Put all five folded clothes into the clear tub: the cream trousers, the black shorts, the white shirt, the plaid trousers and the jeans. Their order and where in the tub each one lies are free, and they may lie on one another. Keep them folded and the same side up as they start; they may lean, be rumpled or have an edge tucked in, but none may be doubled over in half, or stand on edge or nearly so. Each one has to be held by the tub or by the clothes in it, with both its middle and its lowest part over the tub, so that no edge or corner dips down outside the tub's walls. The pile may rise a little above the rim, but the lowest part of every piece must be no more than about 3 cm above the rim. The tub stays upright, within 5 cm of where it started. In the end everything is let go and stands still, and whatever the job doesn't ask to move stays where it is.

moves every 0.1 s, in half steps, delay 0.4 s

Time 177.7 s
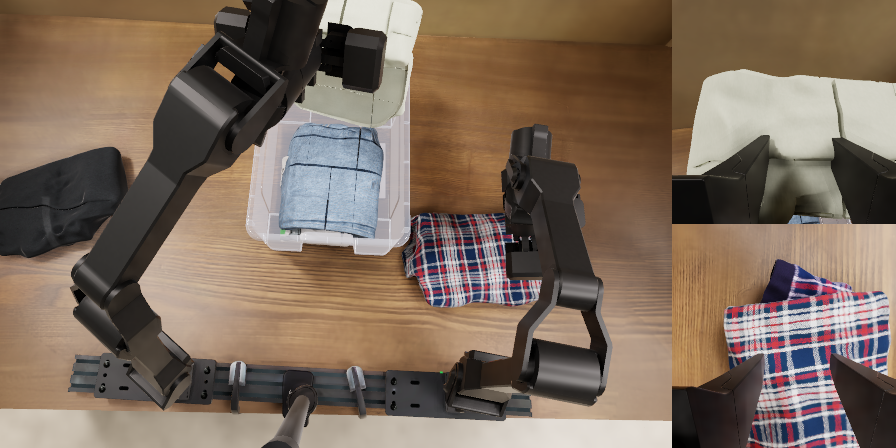C571 R584705315531595497494499400044 L496621357528550582596489474032

hold
hold
hold
hold
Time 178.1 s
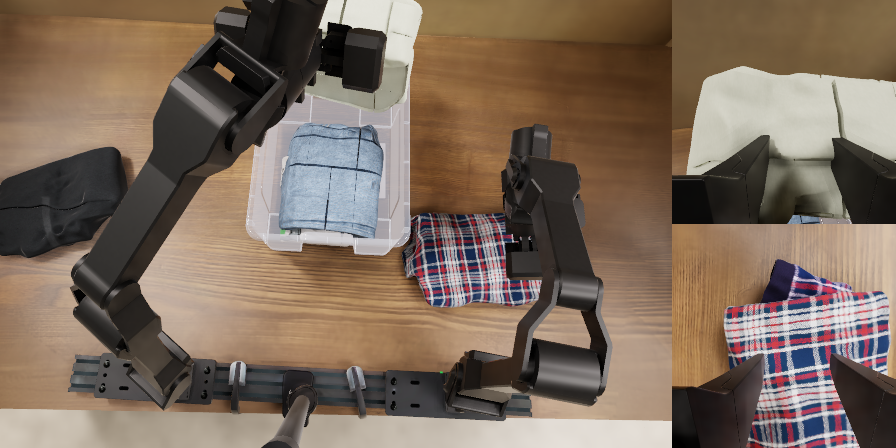C571 R584705315531595497494499400044 L495621357527550582596489474032

hold
hold
hold
hold
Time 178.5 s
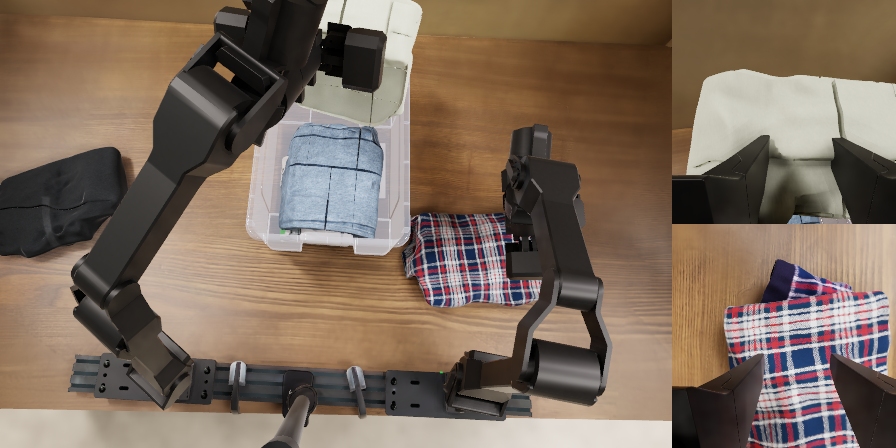C571 R584705315531595497494499400044 L495621357528550582596489474032

hold
hold
hold
hold
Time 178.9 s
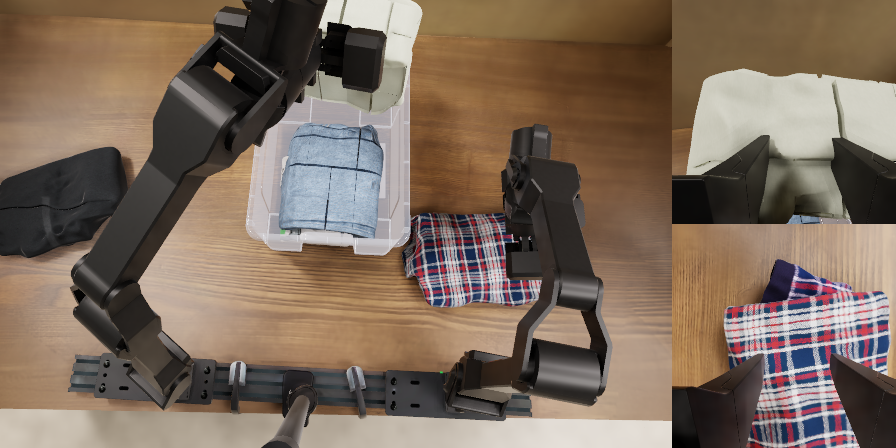C571 R584705315531595497494499400044 L495621357527550582596489474032

hold
hold
hold
hold
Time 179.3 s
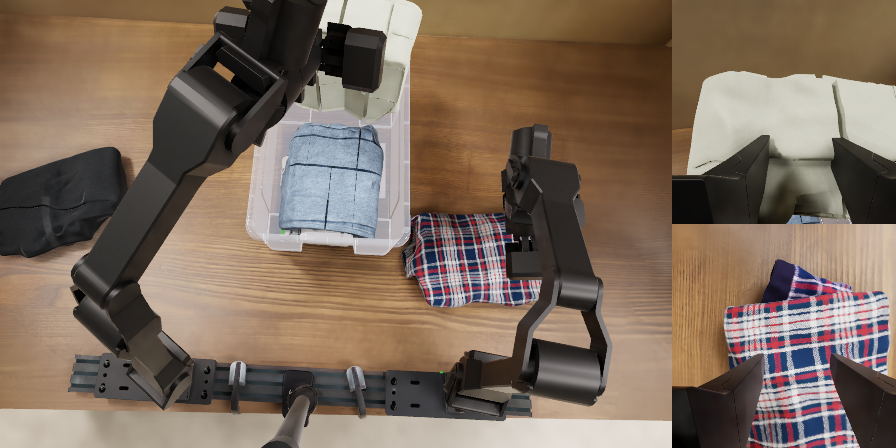C571 R584705315531595497494499400044 L495621357527550582596489474032

hold
hold
hold
hold
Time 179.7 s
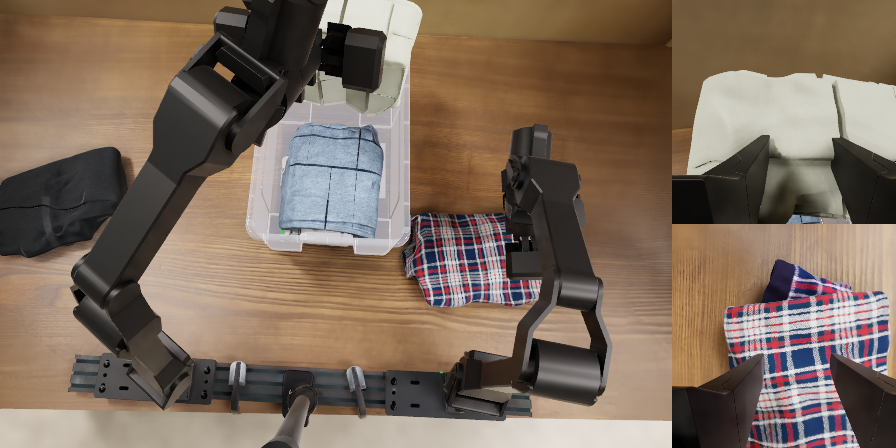C571 R584705315531595497494499400044 L495621357527550582596489474032

hold
hold
hold
hold
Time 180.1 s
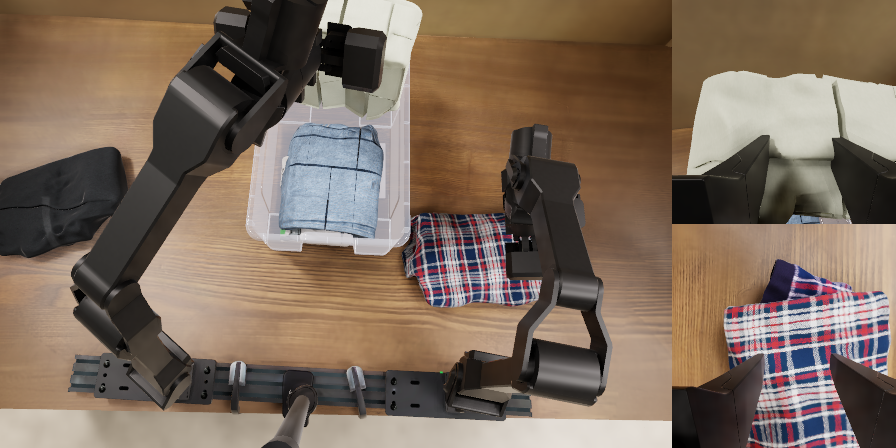C571 R584705315531595497494499400044 L495621357527550582596489474032

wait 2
L501510508
L501520516498498500500
L499524520496496502500
L499522518
L499524518496498502500
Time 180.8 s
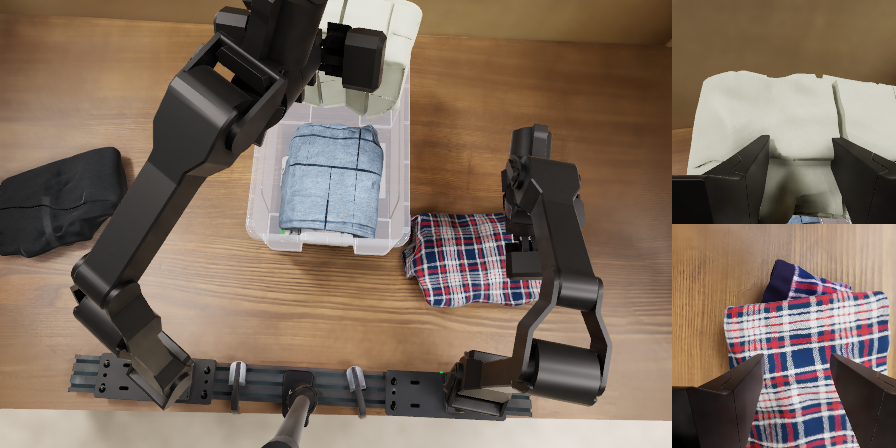C571 R584705315531595497494499400044 L495621357527550582596489475032

L499524520496496502500
L501520516496496502500
L501520516
L501522518496496502500
